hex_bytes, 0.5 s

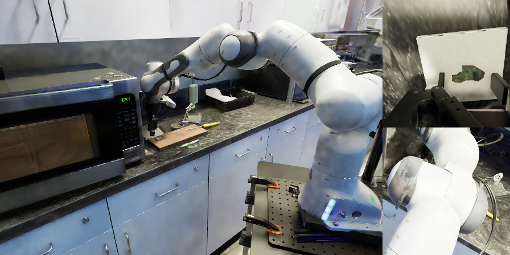R -209 479 1014, -13 99 -5, 36 0 -93, 62. Camera 496, 0 41 91, 100 1 0

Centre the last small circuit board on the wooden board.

7FE7F98057F48087FAEC5
